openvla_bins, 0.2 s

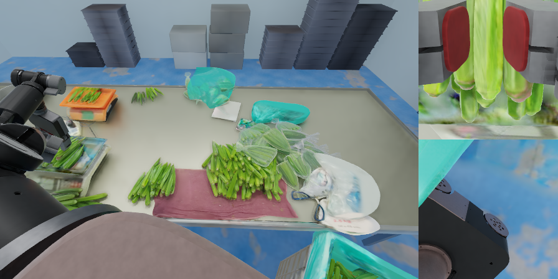R 565 706 430, 1 66 75, 13 74 -66, 106. L -733 32 901, -32 54 78, 87 49 2, 26. Base. Head 30 48. Camera 862, -1 -67 -74

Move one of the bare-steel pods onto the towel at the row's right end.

128 128 128 128 128 128 255 128 128 128 128 128 128 93 128 128 128 128 128
